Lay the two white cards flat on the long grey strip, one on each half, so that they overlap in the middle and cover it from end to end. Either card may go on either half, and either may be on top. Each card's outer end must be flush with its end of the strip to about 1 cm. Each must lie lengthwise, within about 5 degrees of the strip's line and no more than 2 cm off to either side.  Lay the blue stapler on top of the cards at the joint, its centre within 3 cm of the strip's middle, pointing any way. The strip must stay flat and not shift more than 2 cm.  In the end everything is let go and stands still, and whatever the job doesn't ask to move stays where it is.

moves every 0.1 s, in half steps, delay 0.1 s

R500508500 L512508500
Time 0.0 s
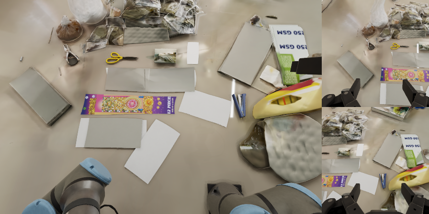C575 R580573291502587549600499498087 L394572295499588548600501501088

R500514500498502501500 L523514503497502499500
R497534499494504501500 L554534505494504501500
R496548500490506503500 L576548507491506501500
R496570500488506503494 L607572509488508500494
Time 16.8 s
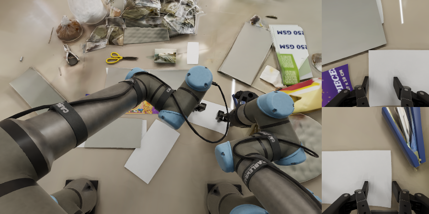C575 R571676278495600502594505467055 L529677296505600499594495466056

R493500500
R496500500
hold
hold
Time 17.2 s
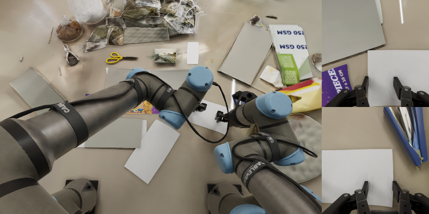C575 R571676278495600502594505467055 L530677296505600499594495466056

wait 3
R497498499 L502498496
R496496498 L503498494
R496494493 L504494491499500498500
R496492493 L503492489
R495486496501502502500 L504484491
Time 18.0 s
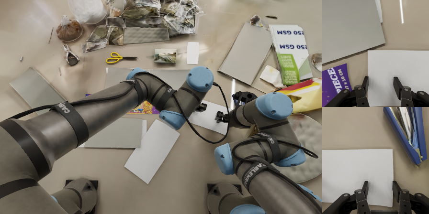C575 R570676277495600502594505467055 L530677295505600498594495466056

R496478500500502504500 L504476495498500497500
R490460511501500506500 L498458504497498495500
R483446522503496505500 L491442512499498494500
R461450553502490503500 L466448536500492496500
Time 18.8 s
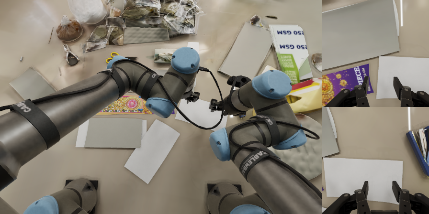C575 R558666293492600502597508476055 L517667307508600498597492476056

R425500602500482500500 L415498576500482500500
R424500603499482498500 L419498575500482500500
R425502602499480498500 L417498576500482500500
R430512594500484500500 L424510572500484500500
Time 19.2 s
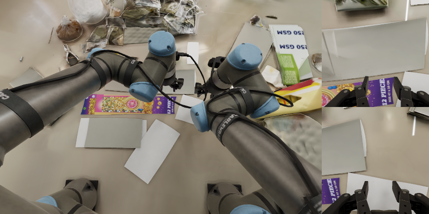C575 R544665312492600501599508487055 L502667320508600499599491488056

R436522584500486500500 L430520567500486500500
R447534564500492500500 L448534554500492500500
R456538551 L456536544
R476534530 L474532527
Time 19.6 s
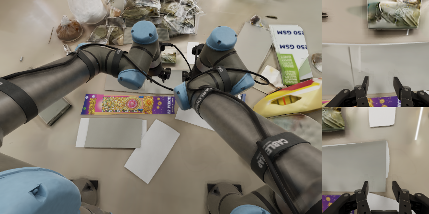C575 R535669324492600501599508494055 L492671330508600499599492494056

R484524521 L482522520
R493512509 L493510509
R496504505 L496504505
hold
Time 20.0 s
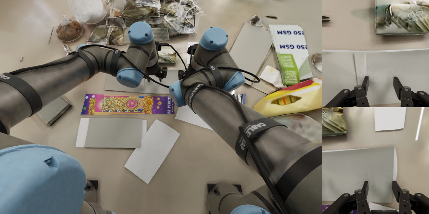C575 R532673327492600501599508494055 L489675333508600499599492494056

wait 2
R500488500 L498488501
R500478500 L500474500
R504448495 L502442496
R507428491 L508420493
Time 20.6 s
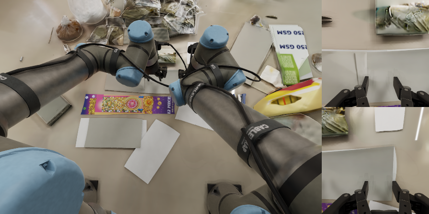C575 R532671327492600500600508494055 L489672333508600499599492494056

R536426458500506500500 L535422468503506501500
R561442430500512500500 L560438444503512501500
R587470396500518500500 L584466418501518502500
R594488387500520500500 L588484409498520501500
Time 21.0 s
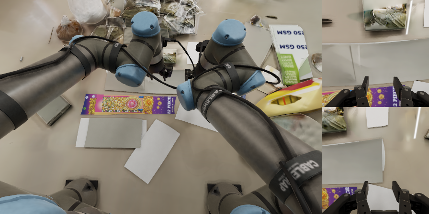C575 R539660318492600500599508489055 L496660326508600499599492489056

R599500380500522500500 L594498403500520500500
R600500381500522500500 L592498404500520500500
R596506383502520499500 L591504407501520502500
R594512387502520499500 L588510409501520502500
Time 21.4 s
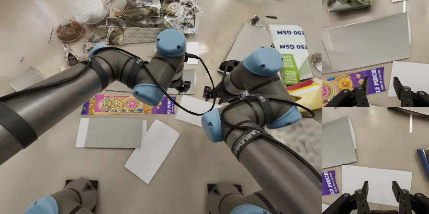C575 R557659297493600501597507476055 L513659309507600498597492476056

R569542416500514500500 L566542431501514502500
R546566445500510500500 L544570453500508500500
R519568477 L517570481
R509548488 L507548491
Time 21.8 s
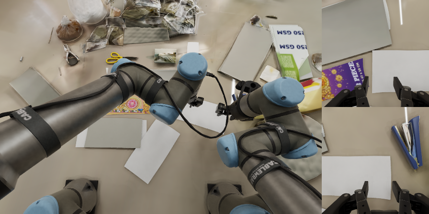C575 R568667283493600503595507468055 L524667298507600498595493468056

R501522497 L500522496
R500510493 L499510494
R500502496 L499502494
hold
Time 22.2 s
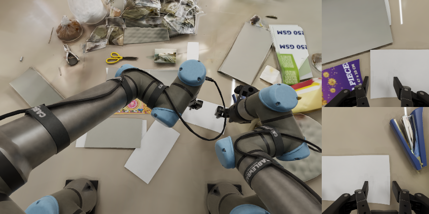C575 R569671282493600503594507468055 L525671297507600498595493468056

hold
hold
R501506502 L501506502
R503512505 L502514503
R502516508 L502522503
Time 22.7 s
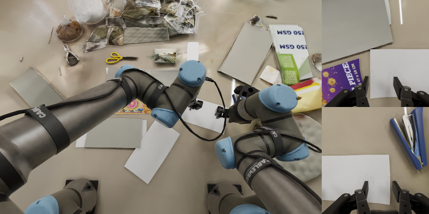C575 R569672282493600503594507468055 L525672297507600498595493468056

R503516510 L500524504
R504516511 L500522504
R502514508 L500516504
R502510503 L501512502
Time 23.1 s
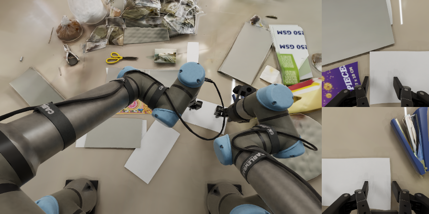C575 R569675283493600502594507468055 L525675297507600498595493468056

R499506498 L501508502
R500506496 L501508502
R500504496 L500506500
R498504497 L500506500
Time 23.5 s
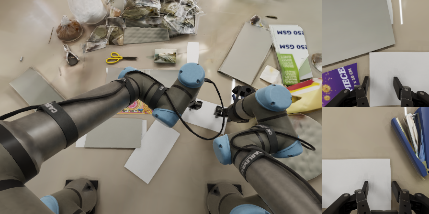C575 R569676283493600503594507468055 L525676298507600498595493468056

R498502497 L499504498
R497500495 L498504497
L498504497
hold
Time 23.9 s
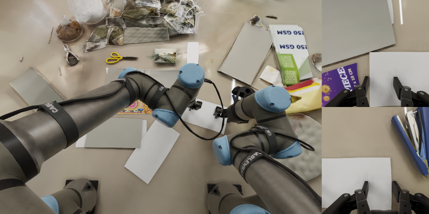C575 R569676283493600503594507468055 L525677297507600498595493468056

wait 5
L499502498499500498500
L501502497
R497500499 L502502499
R496500498
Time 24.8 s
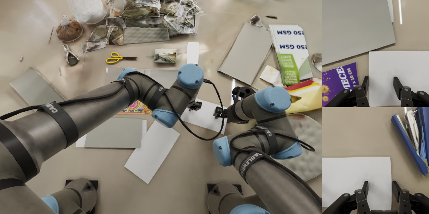C575 R569676282493600503594507468055 L525677297508600497594492468056

R495500499 L504500500
L504500500
R496500500 L506500499
hold
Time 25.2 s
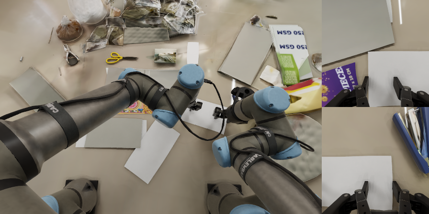C575 R568676282493600502594507468055 L526677297508600498594492468056

hold
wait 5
R497498499 L503498501
R496496500 L504496500
R496494500 L504494500
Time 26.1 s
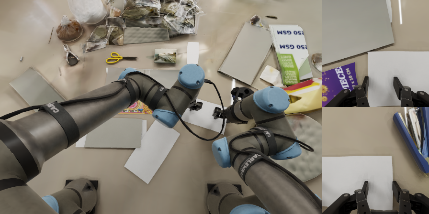C575 R568676282493600502594507468055 L526677297507600497594492468056

R498492501 L505490497
R498488501 L505488497
R497486499 L504484495501500497500
R497488499502500503500 L504486495
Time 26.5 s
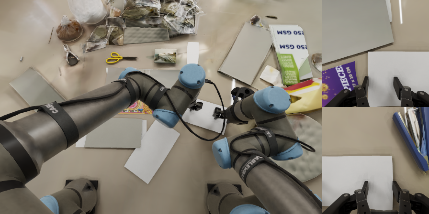C575 R568675281494600502594507468055 L526676296507600497595492468056

R497492502 L505488497
R497496502 L506494499
R497498502 L504494500
L504494500
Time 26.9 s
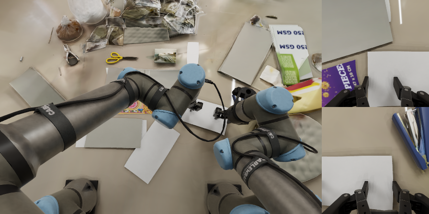C575 R568674281492600503594508468055 L526675296508600497595492468056

L504494500
L504496500
L504496500
L504496500
R494492506 L502490503
R490488511 L500484507
R478476527 L487472521
R469468539500498500500 L477464532499498498500
R456468559500492500500 L461466548501494497500
R448476570500488500500 L452474553501490497500
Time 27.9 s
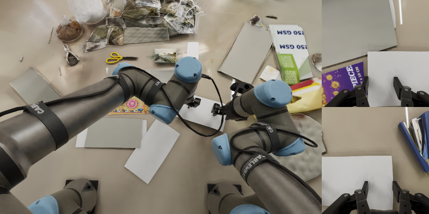C575 R564670286493600502595508468055 L522671300508600497595492469056

R438490585500484500500 L443484561501486497500
R435496591501484502500 L440490563499484498500
R433500595501482502500 L437494567499484498500
R433498595501482502500 L437494567501484497500
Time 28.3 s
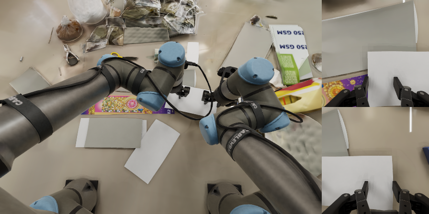C575 R554668301492600502597508477055 L511669311508600498597492478056

R432498593500482500500 L438498564501484497500
R432498593500482500500 L439498566502482499500
R435506587500484500500 L444504563500484500500
R437512583499486503500 L446510562500486500500
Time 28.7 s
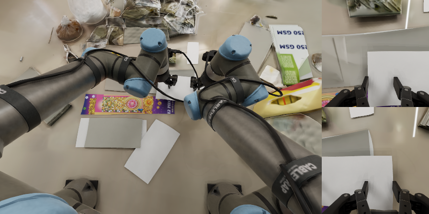C575 R543668317493600501599508488055 L498669323509600499599491488056

R448522565499490503500 L458522550499492498500
R454528552499494503500 L465526544
R470526532 L481524530
R478518522 L489516520
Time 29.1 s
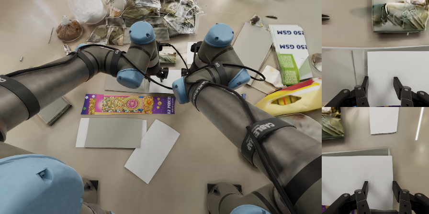C575 R534672329492600500599508493055 L490673332508600499599492494056

R489508509 L501508509
R491502505 L503502505
R494500501 L505498501
R494500501 L505498501
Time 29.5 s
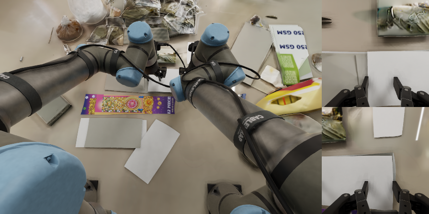C575 R533673330492600500599508494055 L489675334509600499599491494056

R494500501 L505498501
R494500501 L505498501
R494500501 L505498501
R494500501 L505498501
R501500502 L498498501
R507502500 L492500502
R510480501 L489478502
R513458499 L489454502
R505422493501496497500 L490418487500494500500
R496404486502492499500 L492400475502490499500
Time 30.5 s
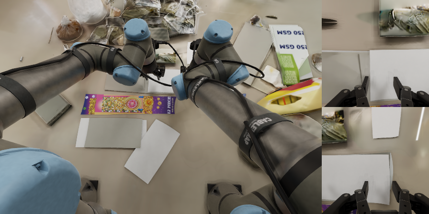C575 R534669330491600500599509494055 L487670333509600499599491494056

R477422458502478499500 L486418425500476500500
R466454434500468500500 L482452383500468500500
R456488412499458498500 L481486349499458503500
R456498412500458500500 L482492346501458502500
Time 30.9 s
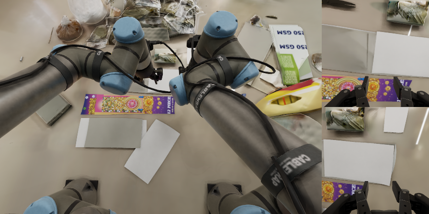C575 R530657322492600499599508509055 L484658318509600500599491509056

R453504412500456500500 L480500343501456502500
R453504412500456500500 L478498344500458500500
R453502412502456499500 L481500344500456500500
R455504411502456499500 L481498344501456502500
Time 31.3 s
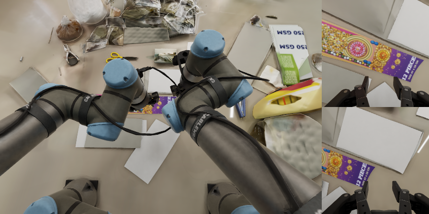C575 R520657303493600497592508539055 L480658286508600502592492539056

R454504413502456499500 L480500343501456502500
R453504412499456498500 L478500344501458502500
R453502412499458498500 L478500344500458500500
R455504411500458500500 L480500343500456500500
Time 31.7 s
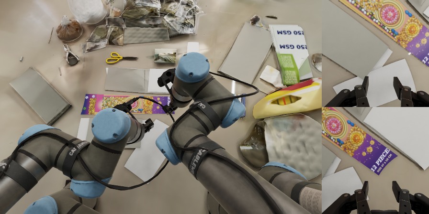C575 R512658289494600496580508560055 L477658260506600504580493560056

R456508412500458500500 L482504346500456500500
R455514415502458499500 L481512349501458502500
R465542437502468499500 L484542386501468502500
R476570456502478499500 L488568421500478500500
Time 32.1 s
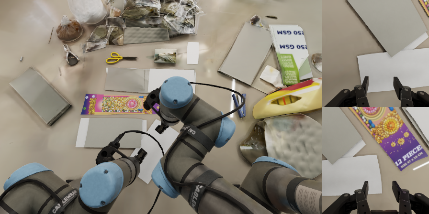C575 R504660273495600494562507579055 L474660233505600506561493579056

R492570482500490500500 L494566466500490500500
R498552492 L498548485
R504524500 L502522499
R506512499 L503510498
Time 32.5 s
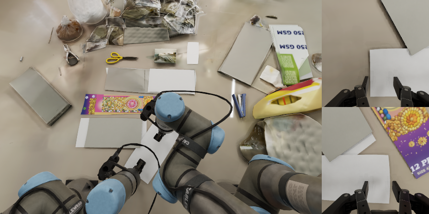C575 R502671269496600495556507583055 L473671226504600506556493583056

R505502497 L502500499
R502500499
hold
hold
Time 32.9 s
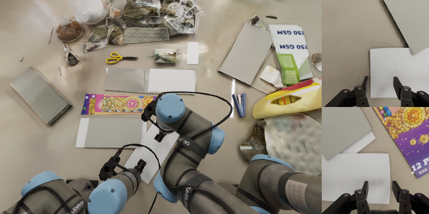C575 R503671269496600494556507583055 L473671225504600506556493583056

hold
R499506503 L503508501
R496512505 L504514500
R494516506 L503522498
R493516504 L502520496
R493516504 L502520496
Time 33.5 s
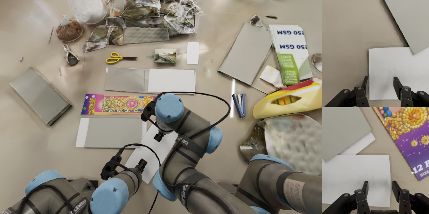C575 R502673270496600494556507583055 L474673225504600506556492583056

R495514503 L501514497
R498512501 L499512498
R502508499 L497508499
R503506498 L496506500
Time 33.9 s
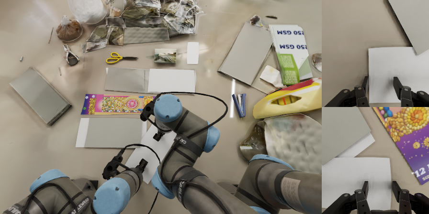C575 R501675270496600495556507583055 L474676225504600506556492583056

R505504497 L495504503
R505504497 L497504502
R505504497 L497502502
R504502495 L496502500
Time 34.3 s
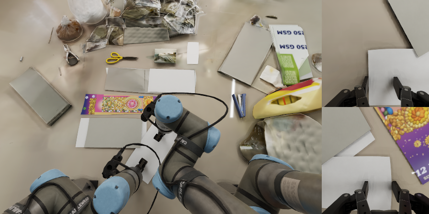C575 R501676270496600494556507583055 L473677226504600506556492583056

R501502495 L496500500
R501500495 L499502498
R500500496
R500500496
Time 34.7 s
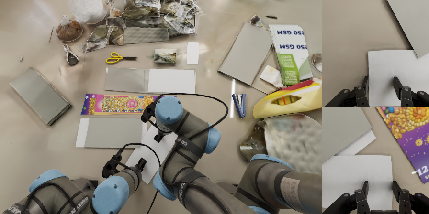C575 R502676269496600494556507583055 L473677226504600506556493583056

R500502496
R500502496
R500502496 L499500498
R499500494
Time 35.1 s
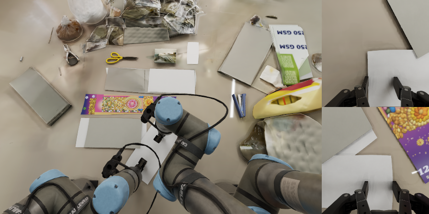C575 R501676268496600495556507583055 L473677226504600506556493583056

R500500496
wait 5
R504500502
R506498506
R504498507
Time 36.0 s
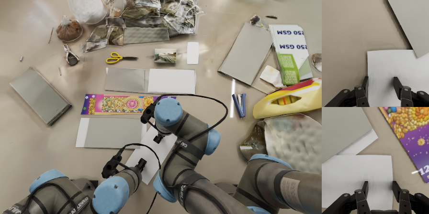C575 R501676268496600495556507583055 L473677226504600506556493583056

R497500506
R496500505
hold
hold
